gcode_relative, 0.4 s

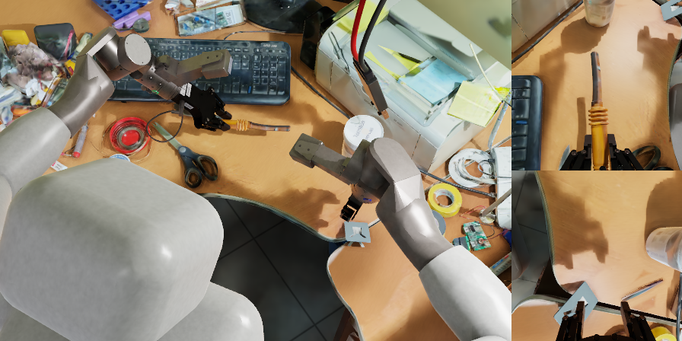R 465 -152 71, 25 7 -97, 95 -21 23, 45. L 536 153 69, 20 -64 -74, -96 -29 0, 19. Camera -113 -193 1168, 45 19 -87, 39 -92 0

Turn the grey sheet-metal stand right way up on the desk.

T1 G91 G1 X-20.2 Y-11.8 Z8.6 A14.3 B-5.1 C-15.7 S62.2
T2 G91 G1 X0.0 Y0.0 Z0.0 A0.0 B0.0 C0.0 S6.5
